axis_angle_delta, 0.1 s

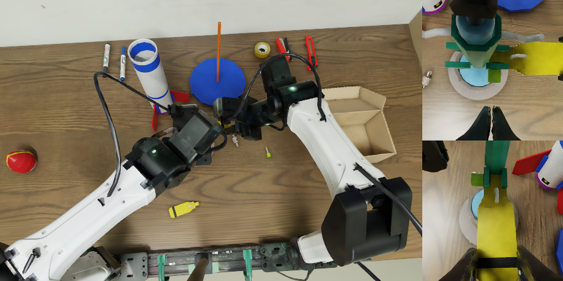R 327 -72 185, 7 72 -69, 100 -1 9, 29. L 279 7 199, 50 -13 -86, -6 -99 12, 0. Camera 54 -25 835, 34 -2 -94, -7 -100 0

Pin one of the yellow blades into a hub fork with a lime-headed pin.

right position: 0.2 -0.1 0.0; rotation: -0.97 -0.22 -0.11 0.7; gripper: 1.8
left position: -0.4 -0.1 0.5; rotation: -0.72 0.48 -0.49 1.1
